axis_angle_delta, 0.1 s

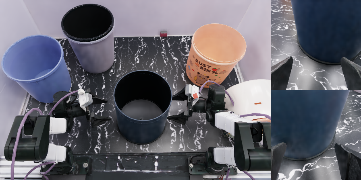R 227 -139 118, 17 98 -12, 99 -17 1, 88. L 224 149 100, 24 -97 -8, -97 -24 6, 87. Camera -182 14 958, 51 0 -86, 1 -100 0

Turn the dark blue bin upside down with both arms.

right position: -0.1 -0.1 -0.9; rotation: 0.70 0.22 0.68 3.6
left position: -0.1 -0.8 0.4; rotation: -0.14 -0.57 -0.81 3.7
